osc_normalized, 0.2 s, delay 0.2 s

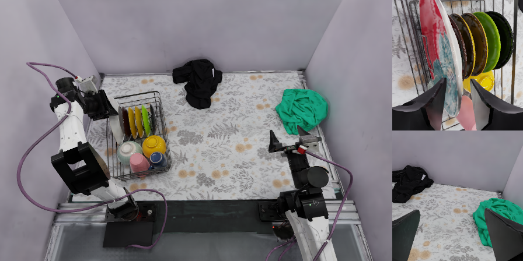R 221 -275 270, 96 14 24, 11 -99 11, 90. L 354 382 204, 59 -28 -76, 7 -92 39, 33. Camera -181 17 960, 51 2 -86, 0 -100 -3

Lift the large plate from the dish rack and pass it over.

[0.000, 0.000, 0.000, 0.000, 0.000, 0.000, -0.99, 0.003, 0.006, 0.002, 0.006, -0.004, 0.007, 0.38]
